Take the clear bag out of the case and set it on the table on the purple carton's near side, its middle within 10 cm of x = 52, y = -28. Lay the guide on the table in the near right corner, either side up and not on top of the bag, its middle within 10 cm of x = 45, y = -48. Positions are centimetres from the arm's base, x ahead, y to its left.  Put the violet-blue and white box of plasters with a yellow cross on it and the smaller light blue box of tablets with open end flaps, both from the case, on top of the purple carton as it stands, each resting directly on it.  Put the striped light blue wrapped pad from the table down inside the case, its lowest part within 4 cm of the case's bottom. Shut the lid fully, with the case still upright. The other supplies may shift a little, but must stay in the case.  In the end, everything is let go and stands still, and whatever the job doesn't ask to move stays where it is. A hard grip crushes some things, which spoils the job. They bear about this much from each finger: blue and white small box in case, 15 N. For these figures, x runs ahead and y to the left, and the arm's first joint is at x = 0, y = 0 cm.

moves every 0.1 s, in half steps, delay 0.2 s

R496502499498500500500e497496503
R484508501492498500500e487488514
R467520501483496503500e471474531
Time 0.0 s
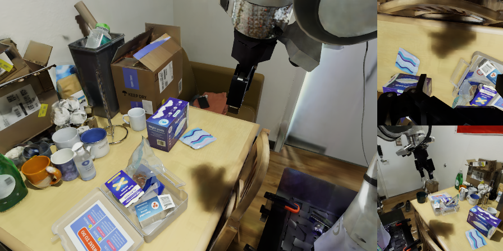C537 R525566362498597526462523411090e634501292

R444532502474496507500e452460553
R423544506464494507500e427446574
R405556514456496507500e400436593
R392570528452498506500e373434608
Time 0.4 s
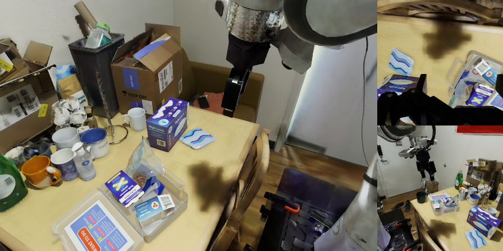C537 R521569362496598520462517409090e630499295

R382586544452502506500e348438619
R380604564454508504500e326448624
R386624584458514503500e308464624
R396644602465518501500e294484619
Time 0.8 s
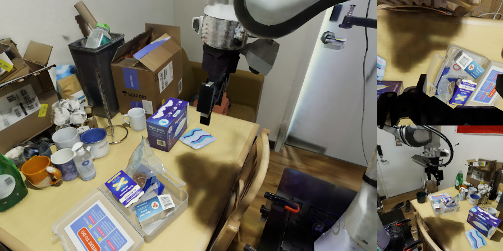C537 R508580365491600498461494408090e616491308

R410660622474522498500e286506611
R429672638485524495500e284528601
R451676653493526492500e288548590
R475674662503526488500e297566577
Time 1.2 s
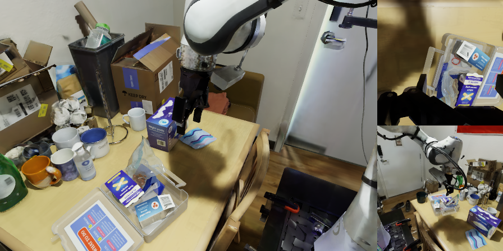C537 R496601378488598482451478415090e591488324

R494664669511522486500e311580560
R509646666519518486500e327588545
R517626657524514485500e346590532
R522604644526510485500e369588521
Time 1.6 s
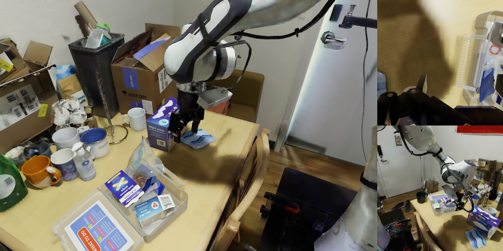C537 R495624397490598482440480423090e567494334

R520580625523506487500e391580513
R515556601521504490500e416568509
R506534575515500495500e442550504
R496516546509498498500e463532500
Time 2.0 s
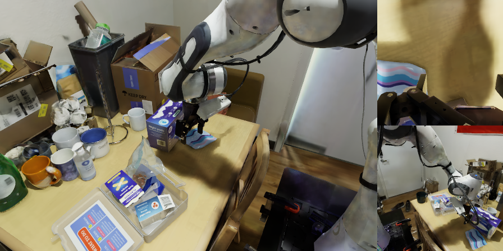C537 R501643419498600494432495427090e547506339

R490504527
R488496516
R490494510
R492494509
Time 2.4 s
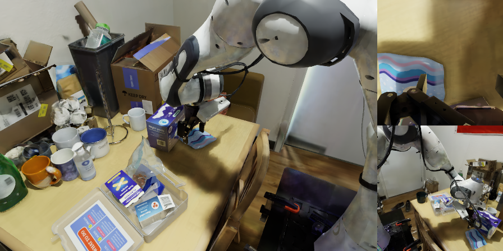C537 R503647425501600499432500427090e542511339

R495496505
R498498502
hold
hold
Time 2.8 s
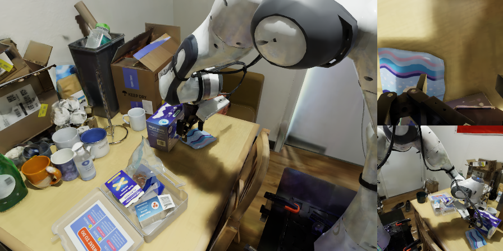C537 R502646427500600500432500426090e541512339

hold
hold
hold
hold
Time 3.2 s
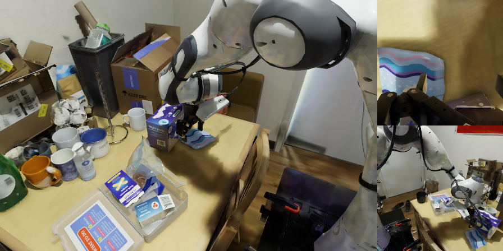C537 R501646427500600500433500426090e541512339

R495512503500502500460
R493526505500502500460
R490544508500500500460
R487558512500500500460
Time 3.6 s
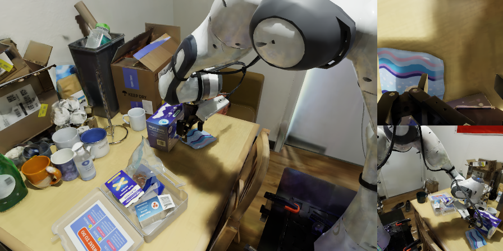C537 R501647427500600499432500426083e540512339

R484566515502500500460
R483570521502500500460
R485568523504500501460
R487564522503500503460
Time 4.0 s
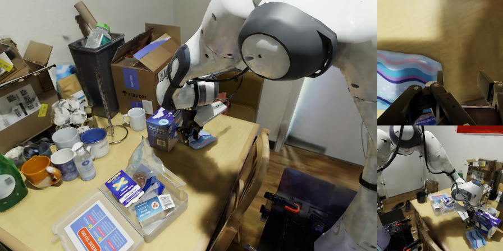C537 R500653426501600498432499427046e537517341

R493558521503500503468
R496554520503500503477
R505538526503500503487
R510524531
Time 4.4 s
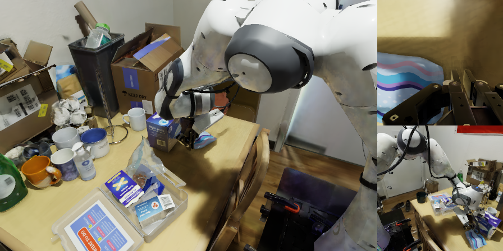C537 R499662428501600498432500426009e533523344

R519512537503492505500
R526506542503486505500
R533504548501482504500
R538504551501480504500
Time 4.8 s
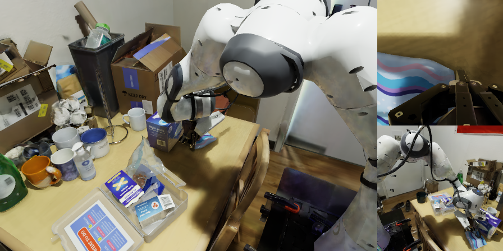C537 R502666431502600499434500425000e532526347

R538504553502478502500
R538504553502476502500
R534504552502474502500
R534504552502474500500
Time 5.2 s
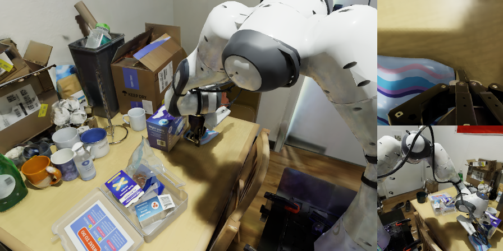C537 R508666438501600499442500419000e534526351

R533504556502474500500
R533504556502474500500
R531504558500474500500
R528504559500474500500
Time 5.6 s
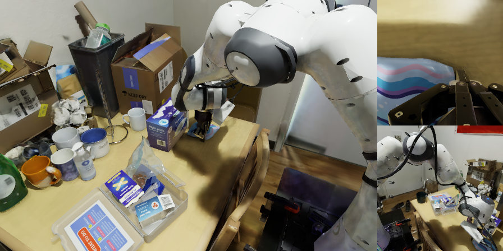C537 R513666444500600500451500413000e536527356

R526504559500474500500
R524504560500474500500
R521504554498476500500
R516504548498480500500
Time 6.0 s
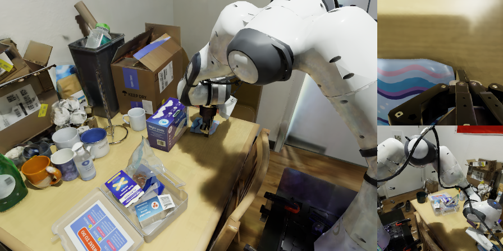C537 R518666454500600500463500407000e539529362

R509504533500486500500
R502504519500492500500
R498504508
R497504503
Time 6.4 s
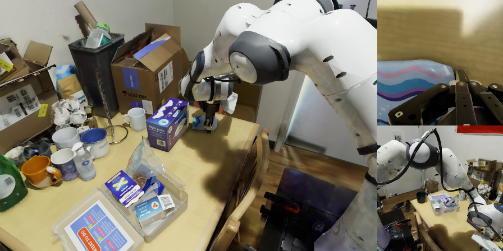C537 R521666460499600500472500404000e541532366

R499504504
R502504502
R502504502
R502504500
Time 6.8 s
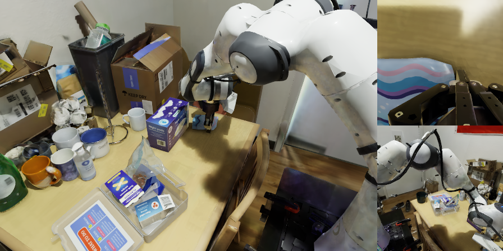C537 R521666460500600500473500404000e541532366

R502504498
R502504498
R503504497
R503504497
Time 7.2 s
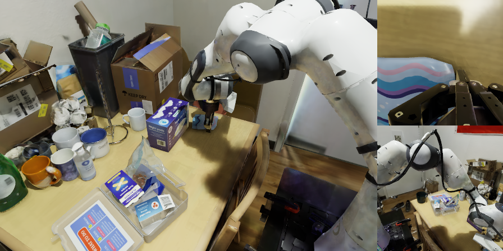C537 R521666461500600500474500403000e542532367

R503504497
R503504497
R504504509500500498500
R503504523
R504504538500496498500
R505504552
R504504558500494500500
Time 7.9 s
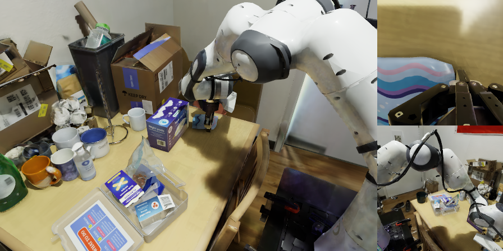C537 R521666462500600500475500403000e543533368

R501504562500492500500
R499504563500490500500
R497504563500490500500
R495506562500490498500
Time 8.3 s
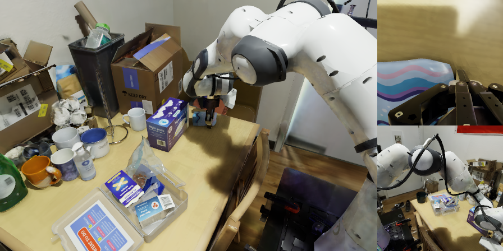C537 R522666469500600499476499403000e544536372

R495504562500488498500
R494504558500488498500
R492504556502490500500
R492504539500492500500
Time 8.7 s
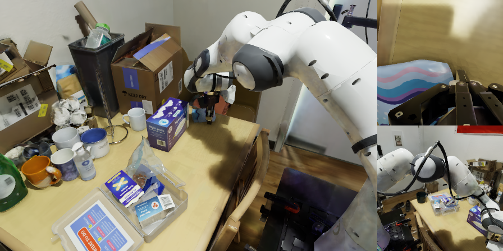C537 R523666477500600499480499402000e546542376

R500500500500500500500
R500500500
R501500494
R500500492
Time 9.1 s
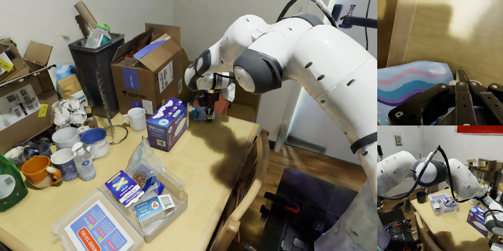C537 R523666481500600499481499402000e548544378

R500500492
R499498494
R500496498
R502496502
R503496507
R504496511
R503496515
R501496515
R499496514
R496496511
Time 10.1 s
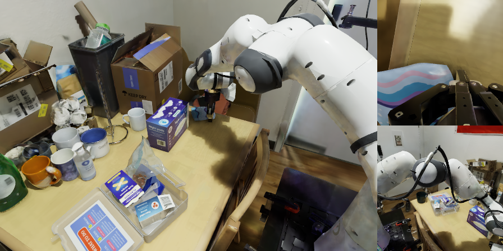C537 R524666481500600499480499402000e548544379

R494496509
R494496509
R494496509
R494496507
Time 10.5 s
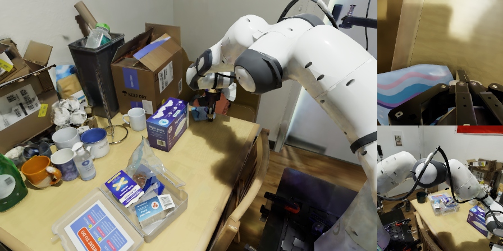C537 R525666482500600499480499402000e548545379

R497496505
R499498504
hold
hold
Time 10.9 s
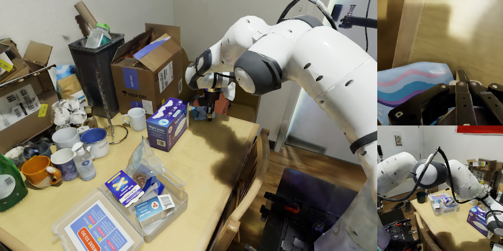C537 R524666482500600499481499402000e548546379

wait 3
R499486494
R498472489
R495448474498502502540
R491426457495502503540
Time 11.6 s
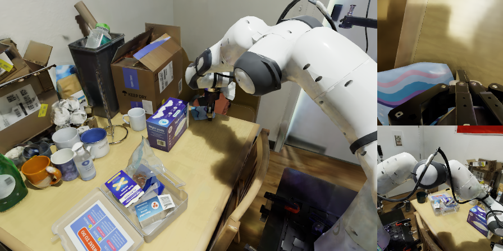C537 R524666483500600499481499402000e548545379

R490400424490504508540
R490382394488506510540
R492368367483508513534
R492360347480510516525
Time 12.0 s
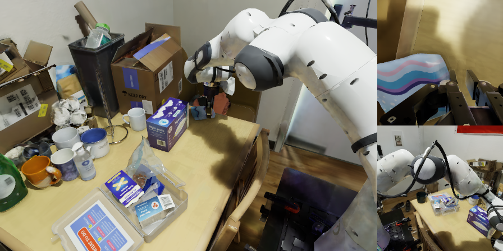C537 R522657481499600498480498402025e548540376

R485362331478510518516
R479368324478510518508
R462386316477510520500
R448402313477510520500
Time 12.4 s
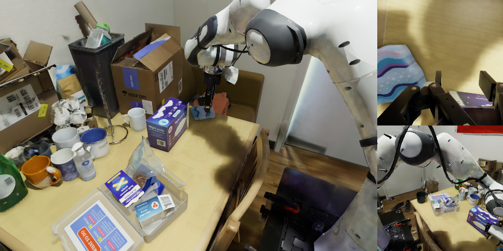C537 R519638466493599490477489403054e551523367

R430426313478508518500
R416442318480508518500
R401460323480510518500
R392472327480510518500
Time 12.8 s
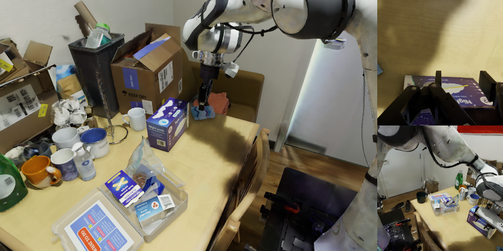C537 R510624444485597480474477406054e556509355

R389480333480510518500
R389482339482510519500
R394482348482510519500
R396482355484510517500
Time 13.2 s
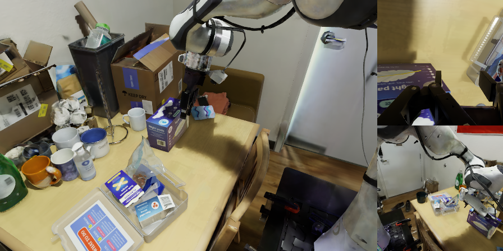C537 R492620422477593471473465410054e557503347

R411484372486510515500
R424486389489510514500
R449488415494508511500
R467490436496508507500
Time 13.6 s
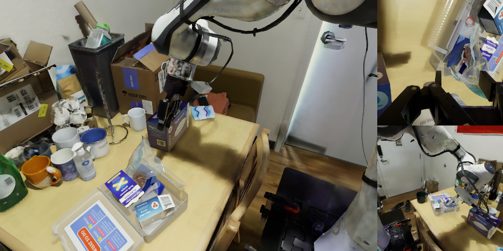C537 R475618402469588463473455415054e557501342

R486492458499506506500
R498494471499506504500
R507496479501504504500
R508496481
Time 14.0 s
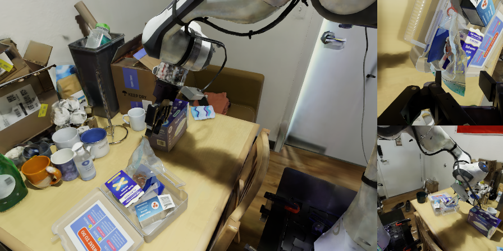C537 R468617395466586461472451417054e556501340

R508496483
R508496483
R508496483
R507498485
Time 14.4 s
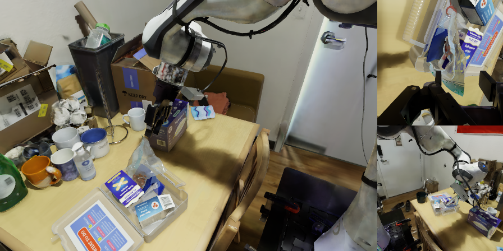C537 R468617394466586461472451417054e557500340

R504500491
R503500497
hold
R497502503
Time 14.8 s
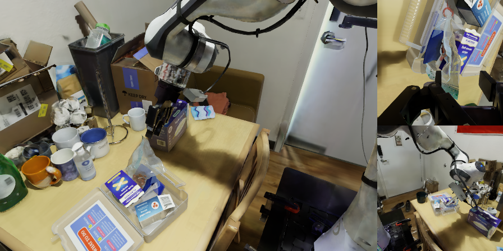C537 R469616392464585462472451417054e559499339

R497504503
R497504503
R497504503
R497504503
R497504503
R497504503
R497504503
R492516500
R485528495
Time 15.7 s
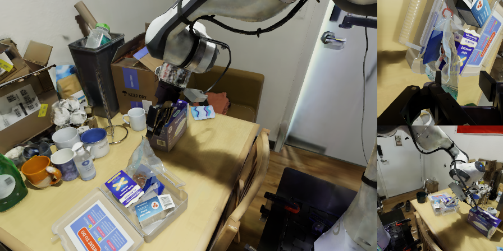C537 R469616392464585462472451417054e560499339

R474552486
R466570478
R463580474
R461582471
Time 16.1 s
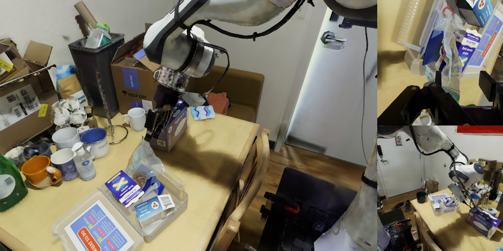C537 R467620390464585462472451417054e557500339

R466570478
R470556485
R478532495
R485514503
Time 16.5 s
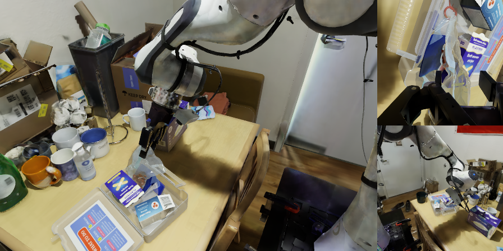C537 R463632385464585462472451417054e551504340

R489502506500502502460
R490496506500502502460
R493496505500500500460
R497500503500500500460
